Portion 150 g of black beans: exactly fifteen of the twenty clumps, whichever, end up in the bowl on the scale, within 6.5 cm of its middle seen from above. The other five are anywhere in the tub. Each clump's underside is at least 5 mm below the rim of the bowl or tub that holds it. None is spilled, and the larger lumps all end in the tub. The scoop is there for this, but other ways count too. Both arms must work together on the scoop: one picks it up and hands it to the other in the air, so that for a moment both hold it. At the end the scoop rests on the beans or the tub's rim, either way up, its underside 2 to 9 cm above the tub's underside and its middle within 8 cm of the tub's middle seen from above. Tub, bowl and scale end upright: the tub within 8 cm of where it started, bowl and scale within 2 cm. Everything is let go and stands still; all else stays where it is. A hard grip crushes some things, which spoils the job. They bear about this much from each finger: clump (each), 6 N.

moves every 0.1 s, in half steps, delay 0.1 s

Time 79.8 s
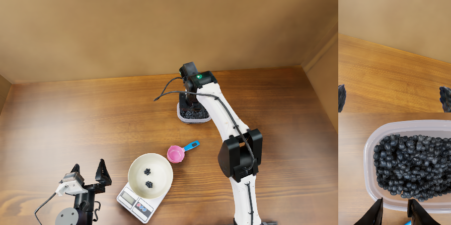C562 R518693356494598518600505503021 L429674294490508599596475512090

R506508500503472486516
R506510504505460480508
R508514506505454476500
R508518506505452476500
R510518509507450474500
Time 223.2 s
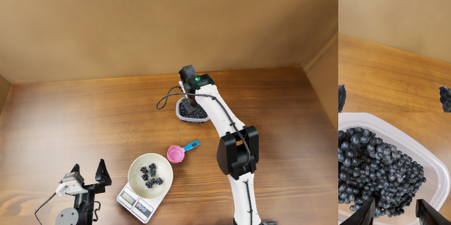C562 R528699361516595525586474544036 L429674294490508599596475512090

R500496502
R498494502
R498494502
R498494502
R496494502
R496494502
R496494502
R498496502
R498496502
hold
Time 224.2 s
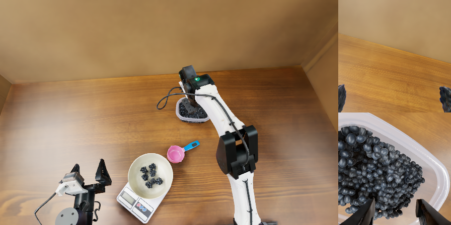C562 R528699362517595525586473544036 L429674294490508599596475512090

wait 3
R506514496496500500495
R512528493492500500495
R512540495492500500500
R514552499494500500500
R512562503494500500500
R512566497492500500500
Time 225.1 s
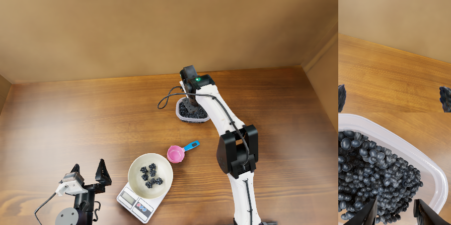C562 R529701363517595527586473543032 L429674294490508599596475512090

R510564497492498500500
R510558495492498500500
R508546492492498500500
R509544490492500500500
R508544492492500500500
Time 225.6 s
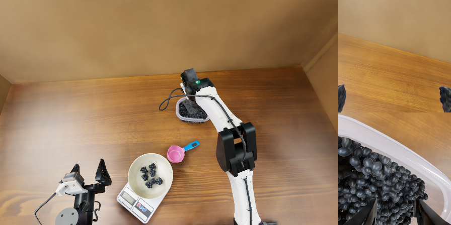C562 R530706365517595527586473543032 L429674294490508599596475512090

R508546492492500500500
R508546492492500500500
R508544494494498500500
R508540494494498500500
R506540492494498500500
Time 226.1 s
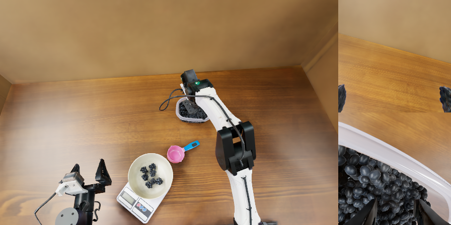C562 R530709366517595528586472543032 L429674294490508599596475512090

R507536488492500500500
R507534486492500500500
R507532486492500500500
R507530486492500500500
R507530486492500500500
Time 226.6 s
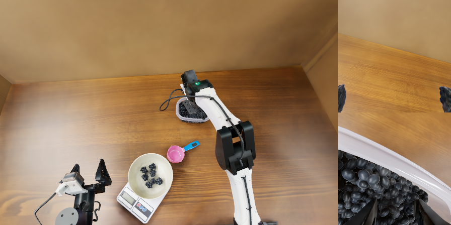C562 R530710367516595528586472543032 L429674294490508599596475512090

R507526488494500500500
R502518492
R502512494
R502506496
R504504496
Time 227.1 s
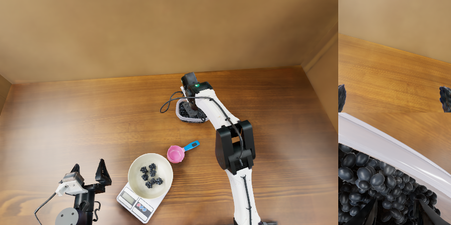C562 R530713366516595526586473543032 L429674294490508599596475512090

R502502498
R502502498
R502502498498500500488
R502502498498500500488
R504500498498500500493
R508500500
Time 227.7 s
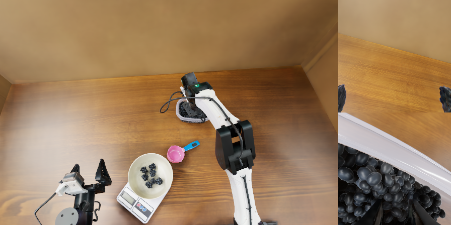C562 R529714365515596526586475544021 L429674294490508599596475512090

R508500502
R508500502
R508498502
R506498502
R506498502
R506498502
R506498502
R506498502
R506498502
R506498502
R504490504502500498500
R502482506504500498500
R500470508508500500500
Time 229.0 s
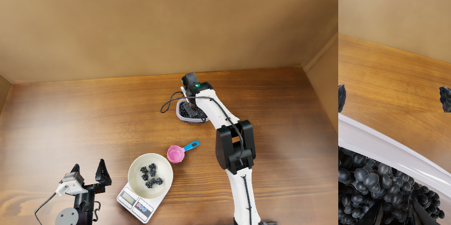C562 R530714365515596525586475544021 L429674294490508599596475512090

R497458510510500501500
R495444516516500503500
R493428524520500503500
R491408528524500503500
R488386531526500505500
R479376525523508511500
R467376512519518519500
R444392499514526529500
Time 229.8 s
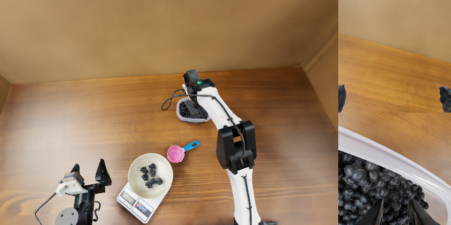C562 R533709366518595525587473542021 L429674294490508599596475512090

R427406488512534537500
R419418482512538543500
R411426477510540547500
R417426484510528541500
R413422483512526539500
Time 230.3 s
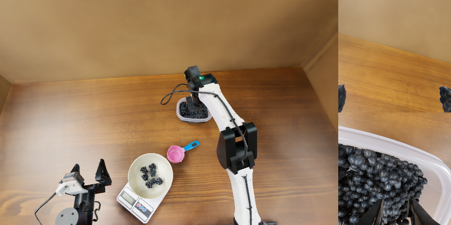C562 R531705362514597518596482521021 L429674294490508599596475512090

R413418487512524539500
R413418483512522539500
R418420490514516535500
R422420490514514533500
R425426486512512531500
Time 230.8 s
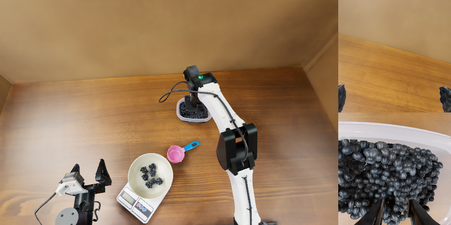C562 R527702360507599516600492504021 L429674294490508599596475512090

R423430484510512531500
R423434480508512530500
R423436478508514530500
R429438480509508526500
R435440481509504522500
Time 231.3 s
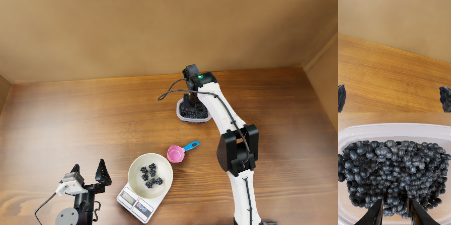C562 R524700359502599516600499494021 L429674294490508599596475512090

R441444483507500520500
R443446485507498518500
R443446487509496519500
R443444489511496519500
R450448489509496517500
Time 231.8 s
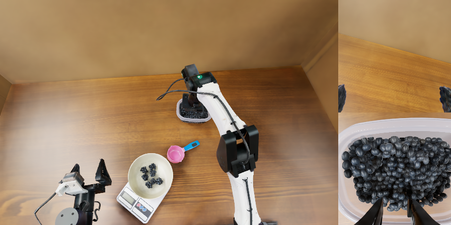C562 R522699357500599516600501492021 L429674294490508599596475512090

R468464494507498512500
R486486499504500506500
R498504500
R502510500
R502506502
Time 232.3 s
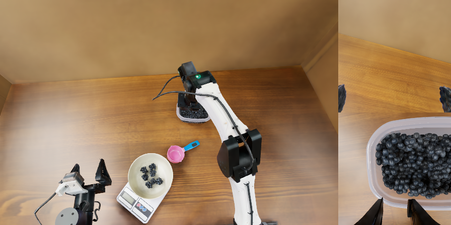C562 R516692356493598520599508494021 L429674294490508599596475512090

R502506502
R502506502
R502506500
R502504500
R502504500
R500504500
R502504500
R502504500
R500504500
R500504500
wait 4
R516506505500490492516
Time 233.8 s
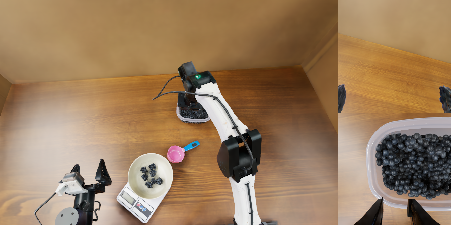C562 R516692356493598520599508494021 L429674294490508599596475512090

R530508510501480484516
R546512508499472474509
R556516509500468470500
R557516511500470468500
R560512509498472470500
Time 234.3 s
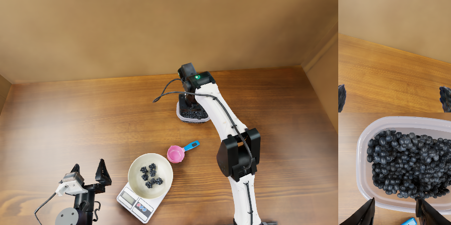C562 R520694356499598519600499507036 L429674294490508599596475512090

R554514505495476474500
R542512506497484480500
R531512512501490486500
R527516513501494490500
R527522511500496492500
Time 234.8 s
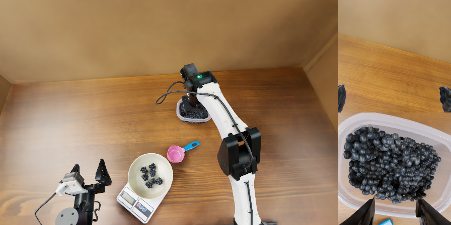C562 R525695357508598519597489519036 L429674294490508599596475512090

R527526513500498494500
R528528509498498492500
R524522509500498494500
R522522507498500494500
R520518501496500494500
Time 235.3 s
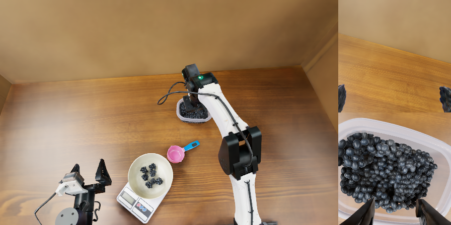C562 R526697359508597521597487521036 L429674294490508599596475512090

R520514501498500494500
R518512503
R518512501
R516508503
R510508503
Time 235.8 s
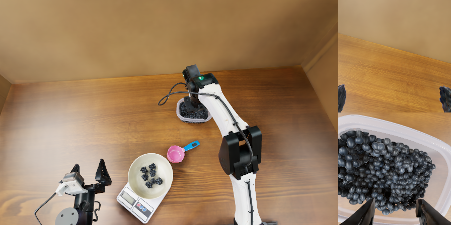C562 R528698359510597520597486521036 L429674294490508599596475512090

R504508500
R500506500
hold
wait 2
R504514492496500500492
R511526485492502500492
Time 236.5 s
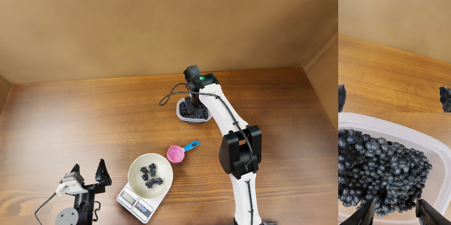C562 R529700359511597520596485521035 L429674294490508599596475512090

R511534489494502500495
R506530502
R504528508
R502528508
R504528506
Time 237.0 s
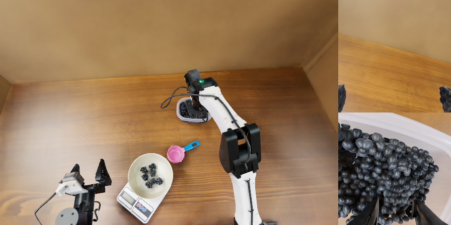C562 R530706359512598518597485521029 L429674294490508599596475512090

R502526504500500502500
R502522504
R502520504
R500516504
R500516506500500502500
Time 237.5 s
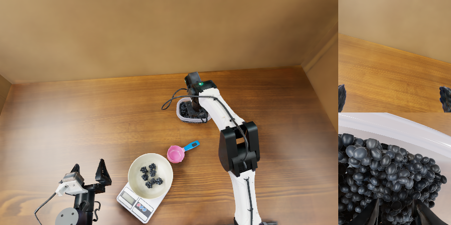C562 R531711360512598519597484521029 L429674294490508599596475512090

R500512504
R500512502500500502500
R494510498500498502500
R488510495
R484506493498496502500
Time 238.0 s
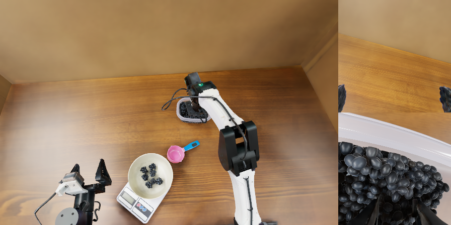C562 R531712361511597520597485521029 L429674294490508599596475512090

R480506491
R478506491
R476508491
R472508491
R476508491
R480508493
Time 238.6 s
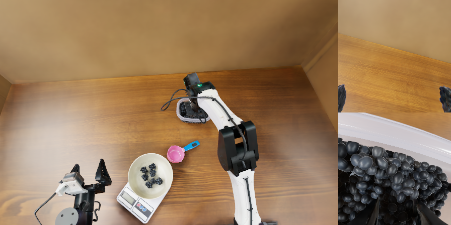C562 R529713361511597520596484522029 L429674294490508599596475512090

R482504493
R482504493
R484504493
R484504493
R484504493
R488504495
R494502498
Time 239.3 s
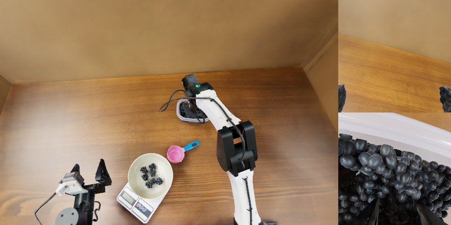C562 R528713360511597520596485523029 L429674294490508599596475512090

hold
hold
hold
R500500500500502500490
R500500500500502500490
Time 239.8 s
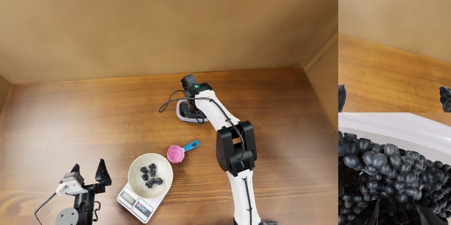C562 R527713360511597520596485522027 L429674294490508599596475512090

R500500500500500500495
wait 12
R500490502502500500500
R498482504504500502500
R498470506506500502500
R496458508508500502500
R493444516514500505500
R491428524520500507500
R489408527522500507500
R486390531524500507500
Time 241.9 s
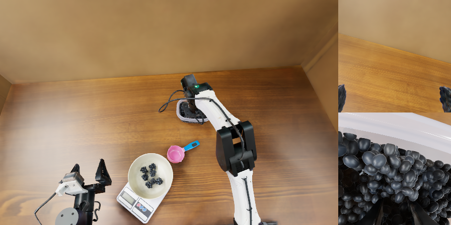C562 R527713360511597520597485521020 L429674294490508599596475512090

R477384521519508513500
R470386508515514519500
R462398498511522525500
R458410496509526528500
R462420496509526528500
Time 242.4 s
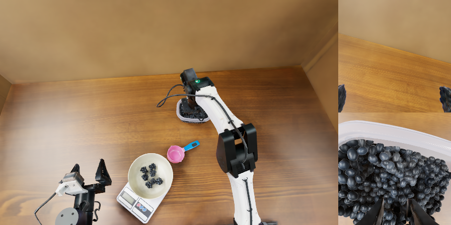C562 R524704360507598520598490516020 L429674294490508599596475512090

R470428502511520523500
R474428503511518519500
R476428501509516517500
R474426501509516517500
R474428503511516519500
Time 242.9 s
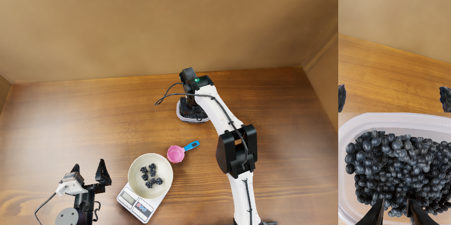C562 R521702357500599515600499504020 L429674294490508599596475512090

R474430503511516519500
R478432499509516517500
R482434501511512515500
R484436505513508511500
R488438505512504509500
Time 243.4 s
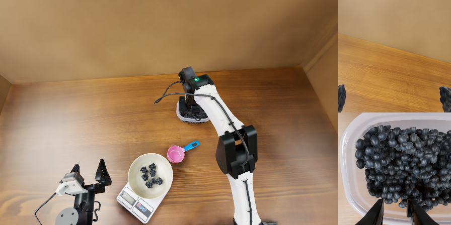C562 R519701356497599514600503498020 L429674294490508599596475512090

R490442505512504507500
R492444508512504507500
R491444510514502507500
R491448510512502507500
R494460508510502505500
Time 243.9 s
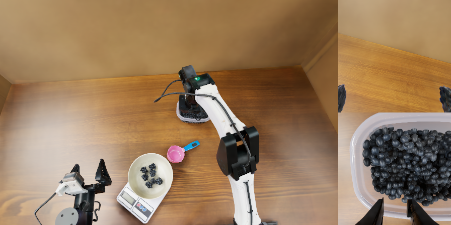C562 R518697356495598517600506496020 L429674294490508599596475512090

R496482504
hold
R502510498
R502510498
R502510498
R502510498
R502510498
R502508496
R502508496
R502508498
R502508498
R502508498
R502508498
R502508498
R502508496
R502508498
R502508498
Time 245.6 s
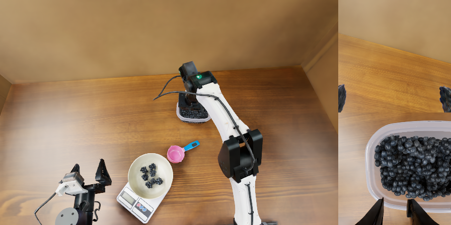C562 R517692357493598521600508496020 L429674294490508599596475512090

R502504500
R502506500
R518510505498490496517
R536516508497482490517
R544522506495476488509
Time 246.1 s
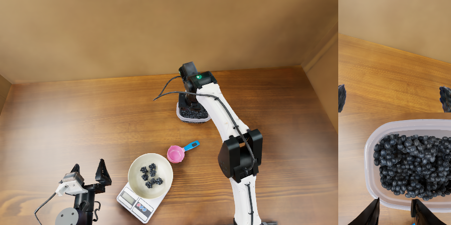C562 R517693356494598520600507498032 L429674294490508599596475512090

R550524509495476488500
R546522508495478488500
R534516506497482490500
R524518509498486492500
R519518515502490492500
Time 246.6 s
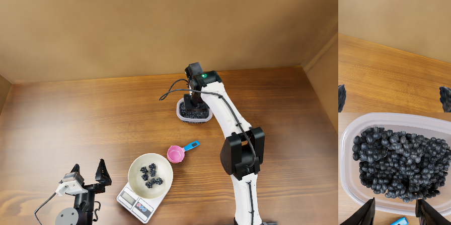C562 R523695356496599515600502510036 L429674294490508599596475512090

R521522515502494494500
R523526515500496494500
R523528515500496494500
R521526517502496494500
R519522515502498494500
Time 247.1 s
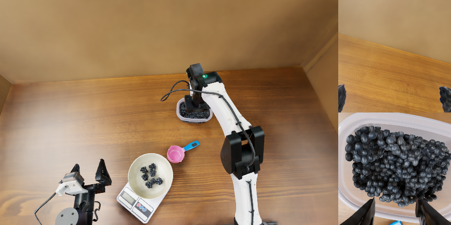C562 R525698357497599515599502513036 L429674294490508599596475512090

R517516511502498494500
R515514511
R515512511
R515508513
R515508513
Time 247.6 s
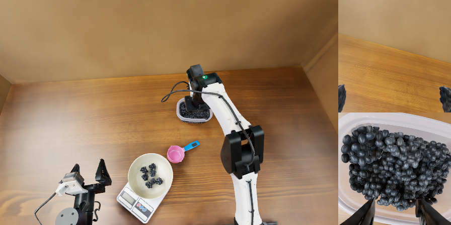C562 R525699357497599515599501514036 L429674294490508599596475512090

R514508509
R510506507
R504502504
hold
hold
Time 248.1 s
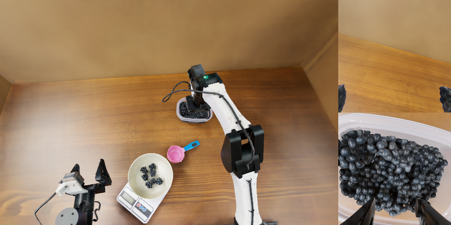C562 R527700358499599515599499514036 L429674294490508599596475512090

hold
R498496502
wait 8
R504510494496500500495
R509524488494500500495
R508534492
R508544492494500500500
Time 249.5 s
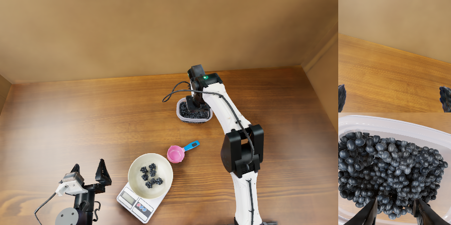C562 R527701358499599516599499514032 L429674294490508599596475512090

R504544494
R502548492492500500500
R502548492492500500500
R502544492494500500500
R503534490494500500500
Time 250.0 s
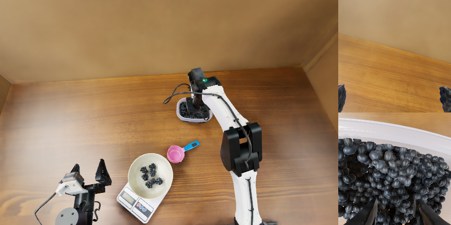C562 R527707360499599517599499514032 L429674294490508599596475512090

R503530488492500500500
R503532490494500500500
R503530490494500500500
R503530490494500500500
R503530490494500500500
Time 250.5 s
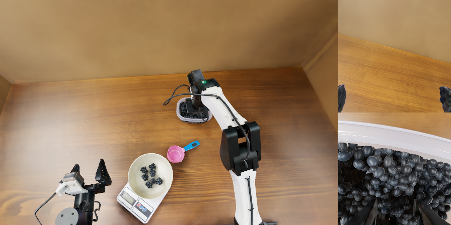C562 R527710361499598518599499514032 L429674294490508599596475512090

R503530490494500500500
R503528490494500500500
R503526488494500500500
R503522486492500500500
R503522484492500500500
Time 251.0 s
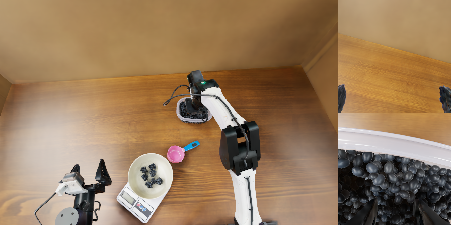C562 R527711362498598519599499514032 L429674294490508599596475512090

R503520486492500500500
R503518486494500500500
R503516486494500500500
R503510490
R500502496
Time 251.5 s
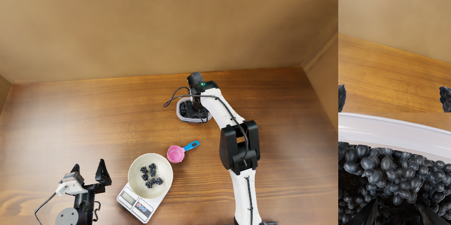C562 R527713361499599516599499514032 L429674294490508599596475512090

hold
hold
hold
hold
hold
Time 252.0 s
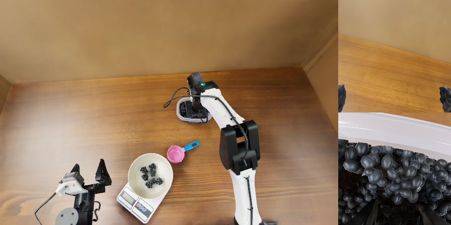C562 R527714360499599516599499514032 L429674294490508599596475512090

hold
hold
R502500500500500500487
R502500500500500500487
R500498502500500500493
R496496502
